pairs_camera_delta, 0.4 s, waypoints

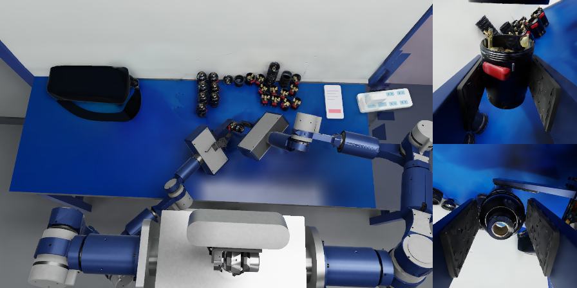R 82 -51 1223, -46 -19 87, -65 74 -18, 40. L 52 -62 1277, 64 -64 43, 50 77 40, 35. Camera 1297, 1 -30 -95

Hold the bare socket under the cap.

R: position x=+0 y=-1 z=+2 rotation rx=+0.1 ry=-0.1 rz=-0.4 grip=-40 | L: position x=+0 y=+1 z=-1 rotation rx=+0.2 ry=-0.2 rz=+0.1 grip=-35
